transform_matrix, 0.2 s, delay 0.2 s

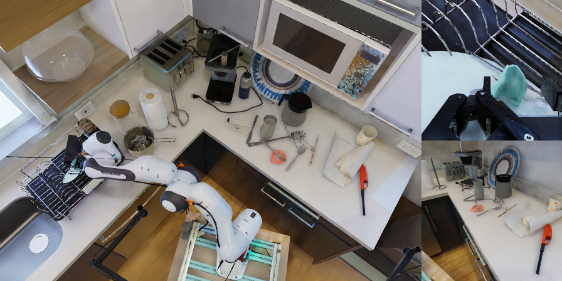R 915 -166 138, 66 17 -73, 29 -96 3, 63. Camera 56 276 1502, 13 -48 -87, -97 -25 0
matrix: 0.698 0.286 0.656 0.915 0.228 -0.958 0.174 -0.166 0.678 0.028 -0.734 0.138; gripper: 0.063

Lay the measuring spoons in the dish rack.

matrix: 0.700 0.288 0.653 0.896 0.229 -0.957 0.176 -0.172 0.676 0.027 -0.737 0.168; gripper: 0.062
